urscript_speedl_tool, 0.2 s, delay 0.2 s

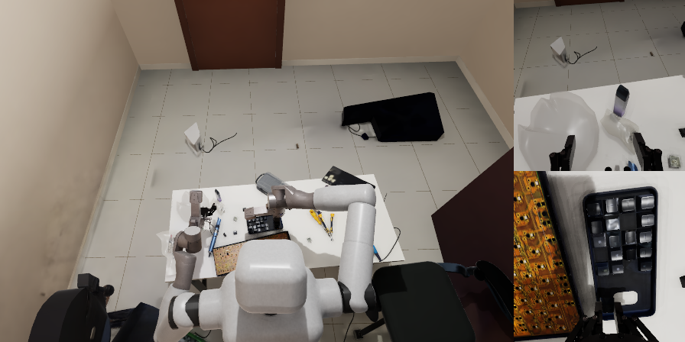R 57 1259 510, -1 100 -1, -4 1 100, 14. L -265 1165 569, 3 57 82, 100 1 -4, 70. Camera 1296, -2 84 54, 100 2 0

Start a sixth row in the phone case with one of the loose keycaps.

speedl(in_tool([0.030, -0.009, 0.012, 0.02, 0.02, -0.21]), a=5) # right
rq_move(227) # right
speedl(in_tool([0.000, 0.000, 0.000, 0.00, 0.00, 0.00]), a=5) # left
rq_move(0) # left
